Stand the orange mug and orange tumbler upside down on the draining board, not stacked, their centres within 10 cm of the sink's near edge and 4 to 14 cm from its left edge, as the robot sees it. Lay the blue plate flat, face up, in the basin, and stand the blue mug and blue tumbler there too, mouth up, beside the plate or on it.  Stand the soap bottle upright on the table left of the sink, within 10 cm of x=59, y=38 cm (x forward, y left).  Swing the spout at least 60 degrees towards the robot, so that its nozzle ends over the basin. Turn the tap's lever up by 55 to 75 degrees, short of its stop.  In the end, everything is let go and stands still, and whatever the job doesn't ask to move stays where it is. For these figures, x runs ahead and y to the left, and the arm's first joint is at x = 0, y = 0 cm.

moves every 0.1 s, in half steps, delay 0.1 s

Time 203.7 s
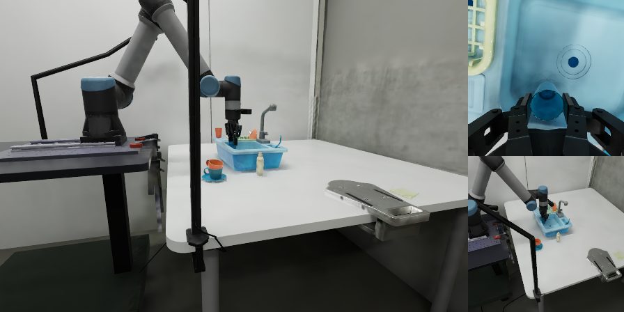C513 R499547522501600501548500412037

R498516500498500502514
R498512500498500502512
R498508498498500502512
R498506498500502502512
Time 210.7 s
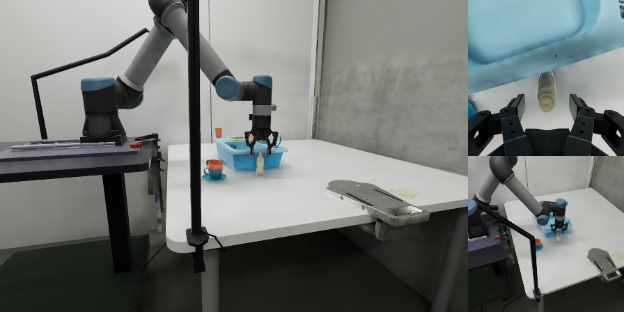C513 R528552478500600500600500502055

R498544504
R498538504
R500528504
R500520504
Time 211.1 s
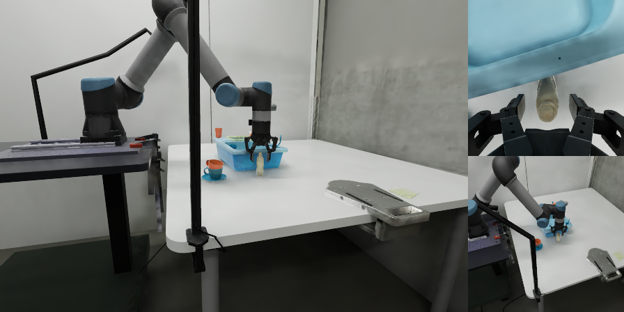C513 R528558478500600500600500502055

R500512504500498502460
R500508504500498500460
R500504504500498500460
hold
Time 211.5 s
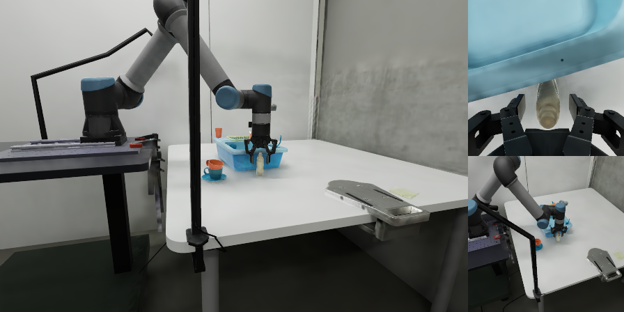C513 R527560478500600500600500503046

R502500502500500500461
R502500502500500500475
R500500500500500500475
R500500500500500500475
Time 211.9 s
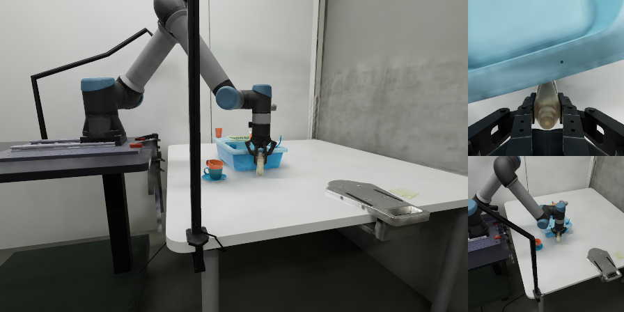C513 R528560478500600500600500503025

R500452500
R500404500
R500358500
R500324500
R502354498
R484350499
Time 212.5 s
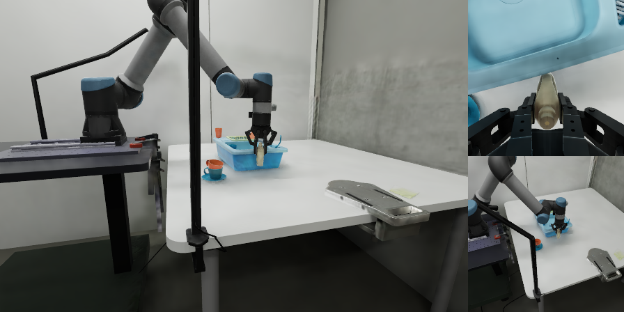C513 R527547479499600500600501503025

R466350498
R438344498
R412338497
R424374496
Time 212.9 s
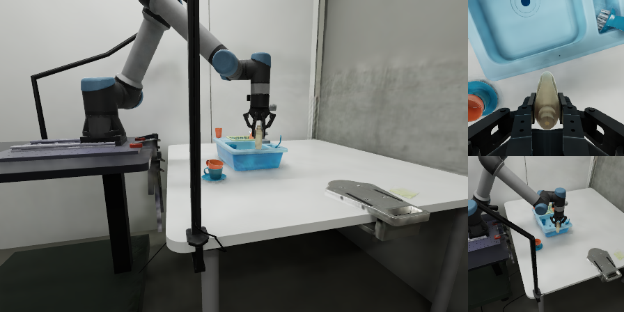C513 R524529479500600500600500503025

R442412497
R466448498
R482472497
R492486496
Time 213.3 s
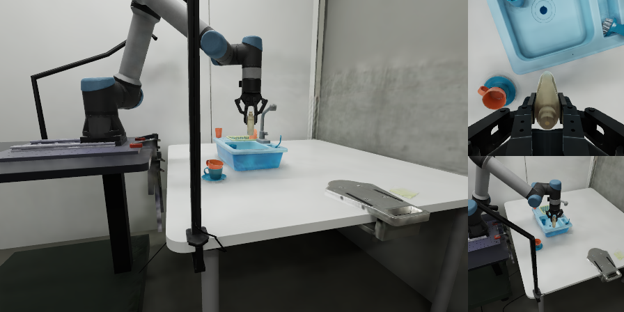C513 R516517479500600500600500503025

R500496498
R504504498
R506508500
R506508500
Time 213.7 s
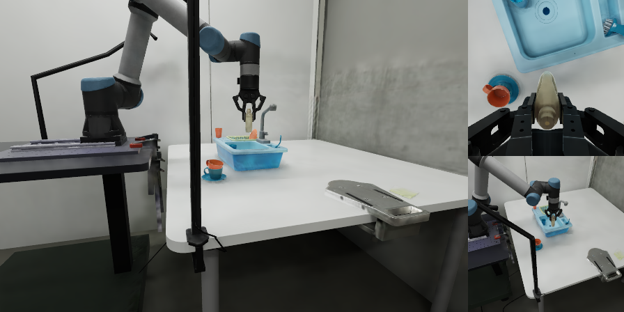C513 R515515478500600500600500503025

R506508500
R506508500
R504504502
R504502502
hold
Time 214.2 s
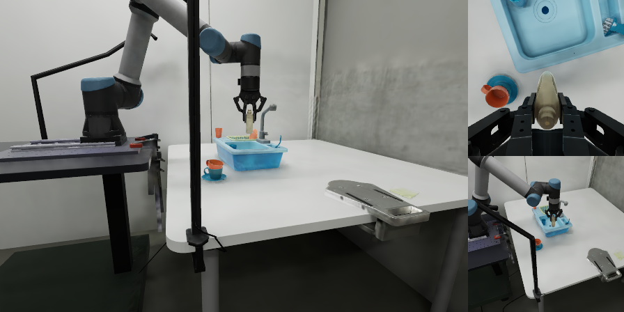C513 R516516478500600500600500503025

hold
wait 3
R499500516
R504506564
R506512634500498500490
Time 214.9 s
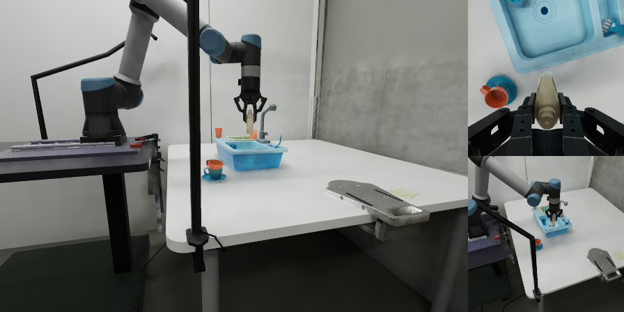C513 R516516479500600500600500503025

R500522718
R487530799500494500490
R484526753
R457532801500494500490
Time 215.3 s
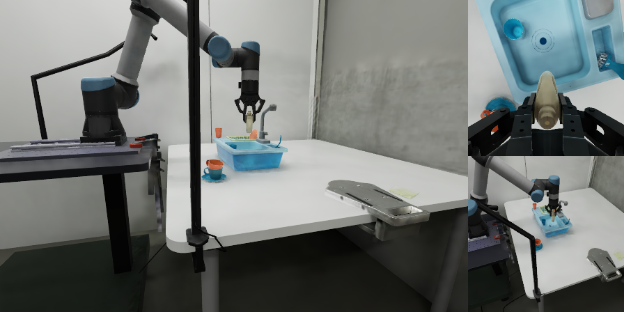C513 R516518501500600500600500504025

R461524725
R430532776500494500490
R442524710
R405532764
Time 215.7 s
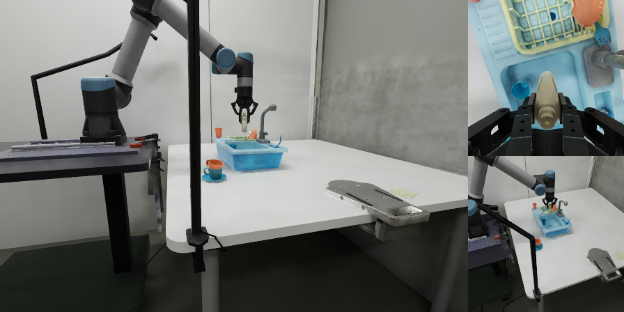C513 R511521533500600500600500507025

R421524701
R386530745500496500490
R408524684
R374530716500494500490
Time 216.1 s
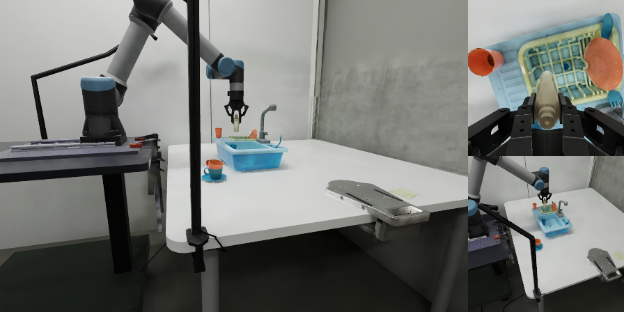C513 R501524561500600500600500508025

R354532721
R378526675
R377524663
R401518622
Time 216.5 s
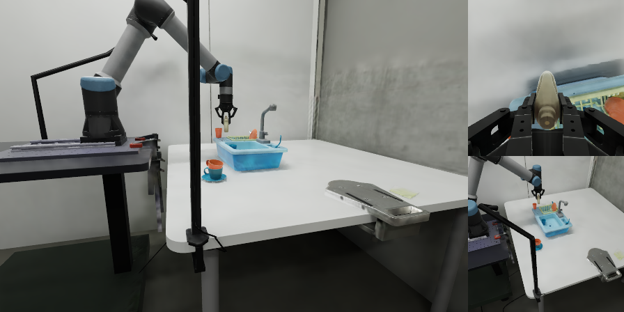C513 R486528585500600500599500510025

R429514584
R455510553
R476506527
R489504513
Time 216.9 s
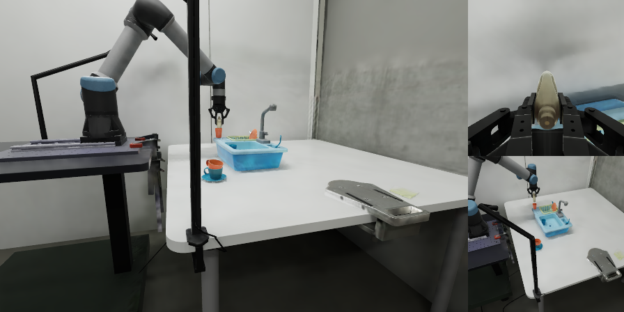C513 R476529597500600500599500511025

R496502506
hold
hold
hold
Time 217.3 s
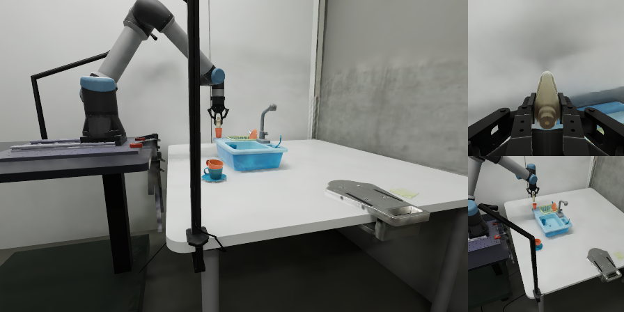C513 R475530598500600500599500511025

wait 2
R500512498
R500524498
R500536498
R500540498
R498544498
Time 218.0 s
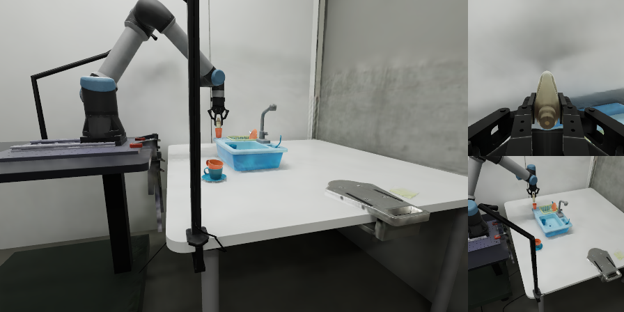C513 R476532599500600501599500511025

R498546496
R498548496
R498546496
R498548496
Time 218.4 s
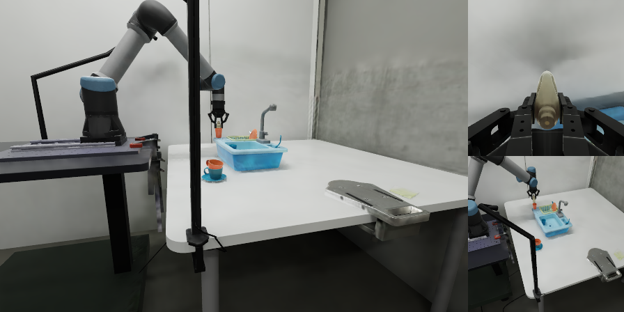C513 R476537599500600501599500511025

R498548496
R498550496
R496546496
R496548496
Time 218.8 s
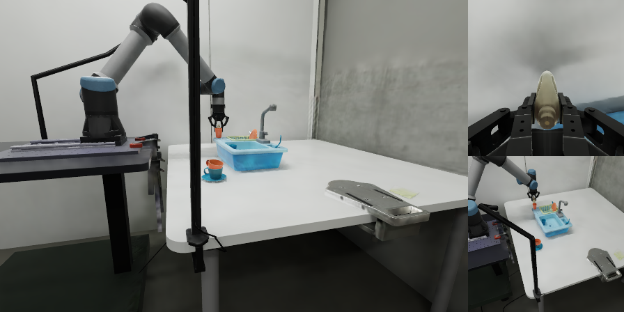C513 R476542599500600501599500511025

R496548496
R498550496
R498548496
R498548496
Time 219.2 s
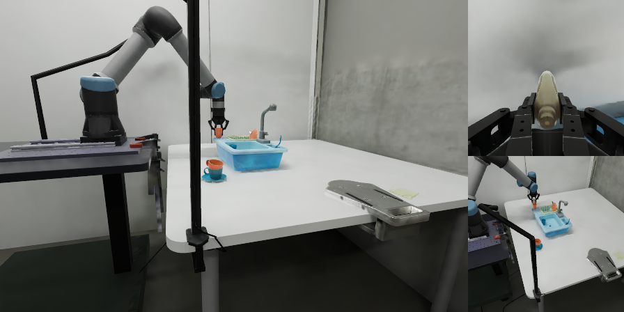C513 R476548599500600501599500511025

R496548496
R496550496
R496546496
R498542496
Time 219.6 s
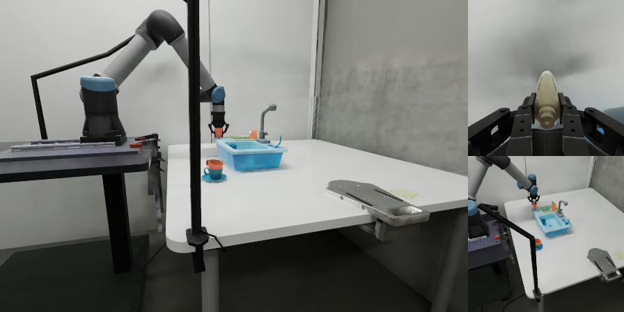C513 R476553599500600501599500511025

R498536496
R498528496
R498522496
R498514496498498500540
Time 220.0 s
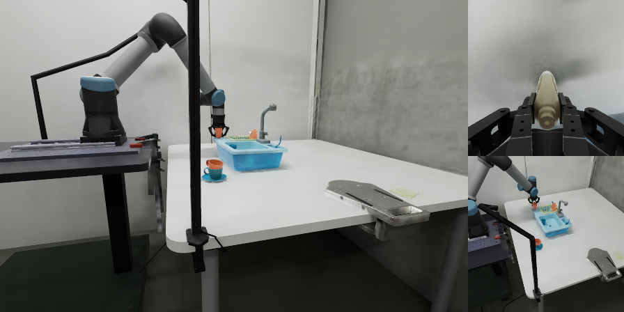C513 R476557599500600501599500511025

R498510496498498500540
R498506496498498500540
R498504498500498502540
R498502498500500502535
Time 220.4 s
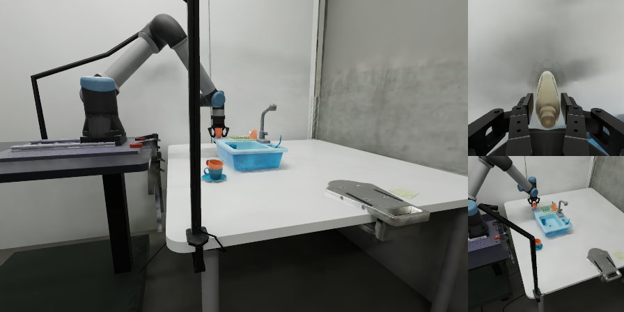C513 R476559598500600500599500511042

R498500498500500502520
R498500498500500500506
R500500498500500500505
hold
